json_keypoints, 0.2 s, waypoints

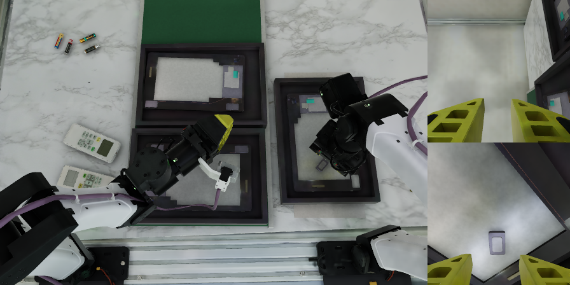R 208 -238 61, 0 1 -100, -69 -72 -1, 37. L 259 -18 164, 63 -78 -3, -1 2 -100, 20. Camera -1 -2 856, 30 2 -95, -2 -100 -3
{"right": {"points": [208.0, -238.6, 181.2, 227.6, -217.2, 61.4, 188.3, -258.2, 61.1]}, "left": {"points": [183.9, 75.6, 167.5, 259.0, -17.3, 144.5, 259.6, -18.2, 184.3]}}

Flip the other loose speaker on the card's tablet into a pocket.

{"right": {"points": [208.9, -237.2, 163.8, 227.8, -216.1, 43.7, 189.3, -258.5, 43.9]}, "left": {"points": [183.8, 75.7, 167.6, 258.9, -17.1, 144.3, 259.4, -18.1, 184.6]}}
